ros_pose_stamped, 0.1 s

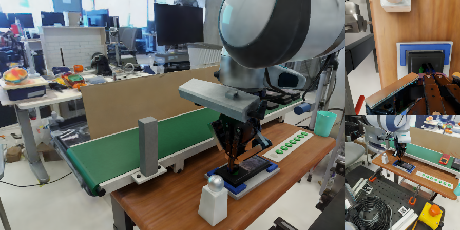R 485 97 35, 0 0 -100, 100 2 0, 1. Camera 251 422 295, 75 -55 -37, -59 -81 2
pose: {position: {x: 0.4854, y: 0.0965, z: 0.0351}, orientation: {x: -0.701, y: -0.714, z: 0.000, w: 0.002}}
gripper: {position: 0.0006}

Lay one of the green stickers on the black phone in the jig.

pose: {position: {x: 0.4857, y: 0.0804, z: 0.0447}, orientation: {x: -0.696, y: -0.718, z: 0.000, w: 0.001}}
gripper: {position: 0.0406}
